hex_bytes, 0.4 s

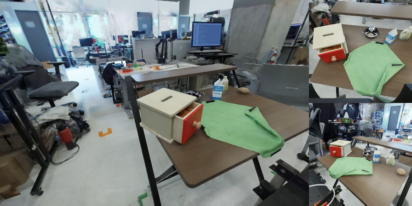R 328 58 224, -42 61 67, 85 1 52, 52. Camera 292, -2 45 89, 100 3 0

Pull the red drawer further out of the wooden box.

7B36B29DB8A98647874B0
